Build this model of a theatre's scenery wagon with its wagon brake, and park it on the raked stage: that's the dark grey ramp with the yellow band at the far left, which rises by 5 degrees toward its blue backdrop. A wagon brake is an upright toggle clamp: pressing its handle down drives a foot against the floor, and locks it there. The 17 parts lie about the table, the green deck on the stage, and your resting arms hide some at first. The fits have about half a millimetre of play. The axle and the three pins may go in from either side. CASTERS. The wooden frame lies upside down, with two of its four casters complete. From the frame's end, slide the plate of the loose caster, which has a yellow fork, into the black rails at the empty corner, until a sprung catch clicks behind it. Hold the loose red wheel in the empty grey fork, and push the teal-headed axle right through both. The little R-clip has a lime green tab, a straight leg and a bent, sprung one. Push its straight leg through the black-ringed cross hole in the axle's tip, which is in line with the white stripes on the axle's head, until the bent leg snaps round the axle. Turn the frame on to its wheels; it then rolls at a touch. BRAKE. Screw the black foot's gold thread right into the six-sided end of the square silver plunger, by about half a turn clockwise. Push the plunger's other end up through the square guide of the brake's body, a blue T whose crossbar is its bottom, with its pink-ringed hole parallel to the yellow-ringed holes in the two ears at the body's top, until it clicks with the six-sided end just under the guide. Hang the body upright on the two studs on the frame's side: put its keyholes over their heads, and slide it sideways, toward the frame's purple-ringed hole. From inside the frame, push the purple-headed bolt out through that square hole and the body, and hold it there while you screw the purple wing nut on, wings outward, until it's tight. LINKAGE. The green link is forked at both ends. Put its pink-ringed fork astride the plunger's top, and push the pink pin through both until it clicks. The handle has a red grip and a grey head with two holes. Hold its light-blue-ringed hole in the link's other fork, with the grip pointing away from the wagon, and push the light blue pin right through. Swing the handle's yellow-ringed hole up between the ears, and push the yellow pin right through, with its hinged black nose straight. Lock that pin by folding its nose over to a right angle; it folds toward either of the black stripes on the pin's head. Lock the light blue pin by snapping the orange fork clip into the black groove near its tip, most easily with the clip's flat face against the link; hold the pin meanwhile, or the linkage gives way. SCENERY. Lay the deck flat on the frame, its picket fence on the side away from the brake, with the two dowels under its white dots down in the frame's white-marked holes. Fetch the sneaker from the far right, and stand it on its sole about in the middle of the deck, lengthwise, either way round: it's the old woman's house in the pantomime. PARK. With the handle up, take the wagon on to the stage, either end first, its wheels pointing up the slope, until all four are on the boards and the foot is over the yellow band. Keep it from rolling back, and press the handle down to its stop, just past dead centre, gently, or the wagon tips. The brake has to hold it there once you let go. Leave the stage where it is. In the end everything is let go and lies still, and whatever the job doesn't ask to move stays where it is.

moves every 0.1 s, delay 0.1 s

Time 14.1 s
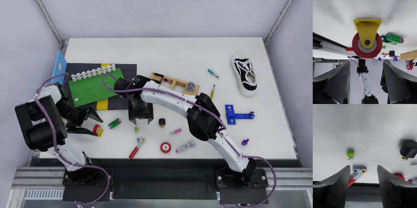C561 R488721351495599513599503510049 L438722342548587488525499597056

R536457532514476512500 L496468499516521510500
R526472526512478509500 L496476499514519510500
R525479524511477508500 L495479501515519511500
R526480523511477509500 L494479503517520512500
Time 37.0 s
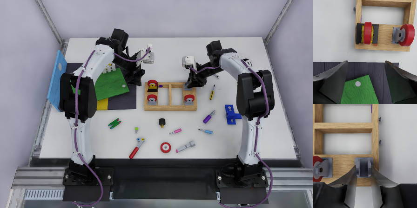C561 R538722398423564500500501600023 L481707399569572506508500400067

R503500498500505499490 L466486485501500491500
R503500497500506499490 L460486483501499490500
R503500497500506499490 L466484487502499491500
R504500496500508499490 L465481487503499491500
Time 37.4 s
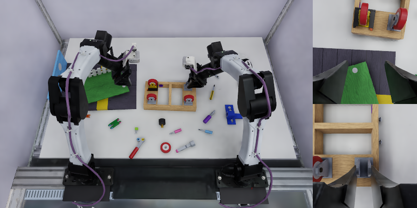C561 R538722397423563502504501600023 L471705397573568508512498401067

R504500495500511499490 L468481484503500490500
R505500494500513499490 L463482481502499489500
R504500497500512499490 L469485482501499491500
R503500497500516499490 L482488484501501494500
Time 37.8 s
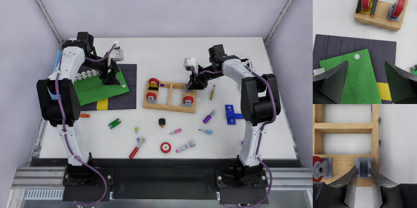C561 R539722395423563509512501599023 L459701396578561513516501401067

R503501497500520499490 L498491485501503496500
R502501494500525499490 L506493486500504497500
R501501494500527499490 L505494487500503498500
R500501497500530499490 L505494488500503498500
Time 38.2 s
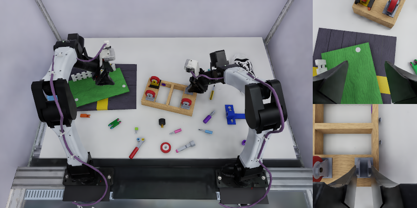C561 R539722392425563520527501596023 L455700395580559515518501402067

R500501500500532499490 L504495488500503498500
R501501502500534498490 L504495490
R502501503501535498490 L503496493
R501501504501536498490 L502498496
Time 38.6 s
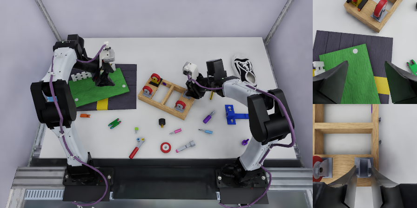C561 R536722386432564537550503586023 L456698393581557513516501401067

R501501505502537499490
R501501506502539499490
R501501505502539499490 L499502501
R500501505502539499490 L499501501
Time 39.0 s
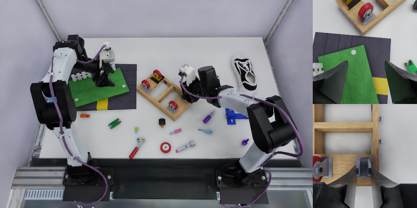C561 R532722383443565551568503573023 L456698392581557513515501401067

R499501505502538499490
R500501506502538499490
R501501507502538499490
R501501508502537499490
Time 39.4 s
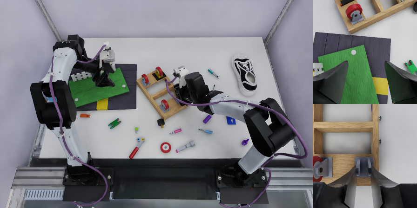C561 R527722381458566563584503553023 L456698392581557513515501401067

R499501509502535499490
R500501510503530499490
R503502511503527498490
R509502511503521498490
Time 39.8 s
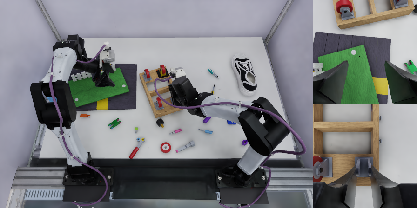C561 R523722379472566570594504533023 L456698392581557513515501401067

R509502511503517498490
R510502511504512497523
R509502510504510497523
R509502510504508496520
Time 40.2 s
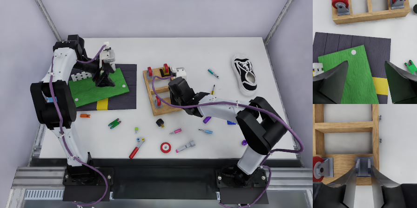C561 R523722379478566572597506523034 L456698392581557513515501401067

R509502510504507495500
R507502509504505495500
R505499507503504496500
R503497505503502498500
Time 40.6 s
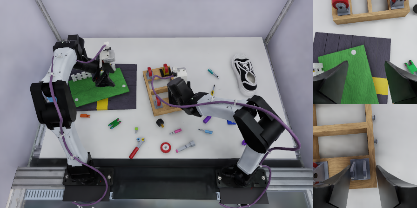C561 R525723381485566574598503518045 L456698392581557513515501401067

R501496504
R500497502
R501493497
R501489493
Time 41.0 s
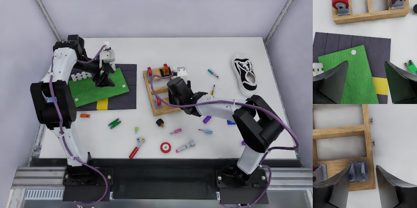C561 R525723382486565575599502517045 L456698392581557513515501401067

R503478485
R505468477
R513470472495505502500
R521479471489511504500
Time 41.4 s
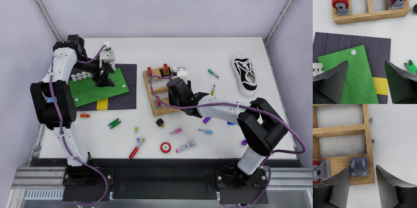C561 R525716378486563576599502517045 L456698392581557513515501401067

R530498474483517504500
R535511475479520504500
R538517475477521505500
R540517476477523506500
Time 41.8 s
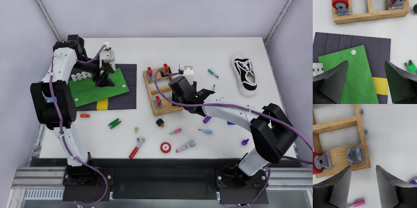C561 R530714374494570571600506503045 L456698392581557513515501401067

R536515475476522508500
R533514474476522509500
R531514473476522510500
R531515472476522510500
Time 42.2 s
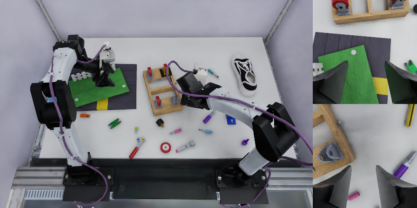C561 R541717371505581558597509479045 L456698392581557513515501401067

R530516470475522509500
R529516470475522509500
R519513474479515508500
R517514474480514507500
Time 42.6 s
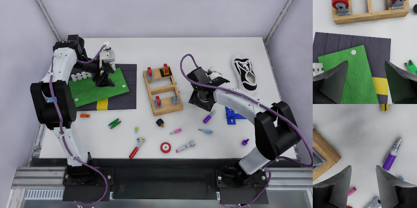C561 R551720368510591541589510455045 L456698392581557513515501401067

R515513474481513507500
R516512476481513507500
R513509479484510506500
R510508480485509506500
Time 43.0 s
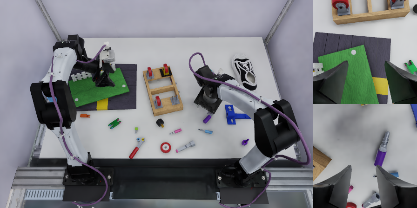C561 R555722365511594531583508445045 L456698392581557513515501401067

R507507480486508505500
R508506480486508505500
R509507480487508505500
R509506480487508505500
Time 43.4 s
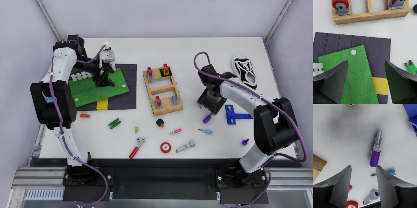C561 R557723364510596524579507440045 L456698392581557513515501401067

R508506480487508505500
R506506480487507505500
R504505481489505504500
R502504483490503504500
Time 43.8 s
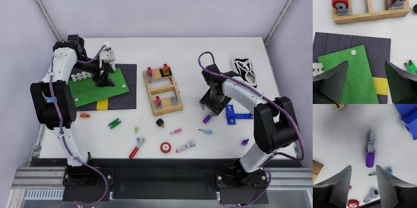C561 R560724363510598519575505434045 L456698392581557513515501401067

R500503484491503504500
R500502485492502504500
R500502485492502503500
R501502485492502503500
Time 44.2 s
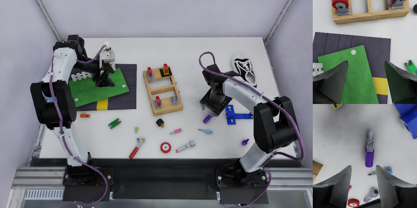C561 R559725363509598518575505434045 L456698392581557513515501401067

R501502487493502502500
R501502490495502502500
R500501494497501501500
R500501497
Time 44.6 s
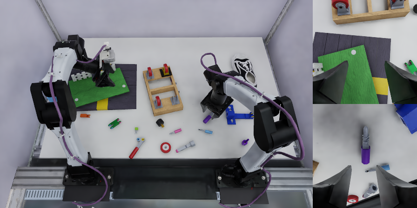C561 R560725360507599513574503433045 L456698392581557513515501401067

hold
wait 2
R500510500
R500517500
R501522499
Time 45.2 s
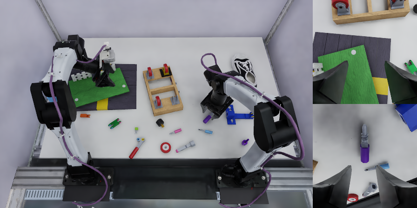C561 R560725359507599511573503432045 L456698392581557513515501401067

R501524497
R500520499
R500516501
R500515501
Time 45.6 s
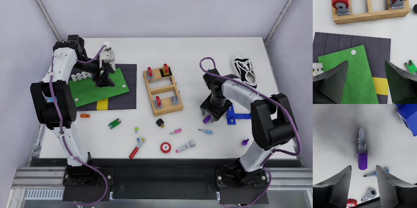C561 R560731359507599510573502432045 L456698392581557513515501401067

R500515500
R500515499
R500515499
R500513499
